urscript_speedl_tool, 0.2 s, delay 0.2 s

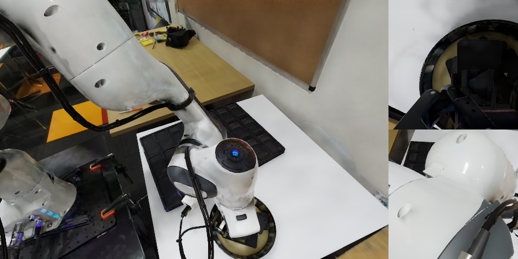R 52 609 200, 2 100 1, 59 -2 80, 51. Camera 696, -7 71 70, 100 10 0

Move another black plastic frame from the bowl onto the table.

speedl(in_tool([0.003, 0.002, 0.004, 0.00, 0.00, 0.00]), a=5)
rq_move(152)
